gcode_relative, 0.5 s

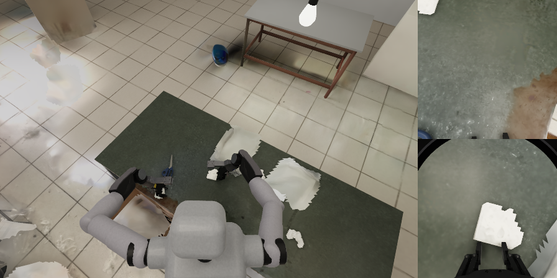R 493 -75 16, 0 40 -91, 100 -2 0, 30. L 387 259 16, -3 -43 -90, -100 7 0, 40. Camera -84 -12 1394, 53 0 -85, -1 -100 0

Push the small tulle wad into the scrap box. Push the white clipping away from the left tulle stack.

T1 G91 G1 X3.9 Y19.1 Z-0.1 A0.5 B-0.2 C6.6 S29.8
T2 G91 G1 X5.5 Y29.2 Z-0.6 A0.1 B-0.1 C6.9 S39.5
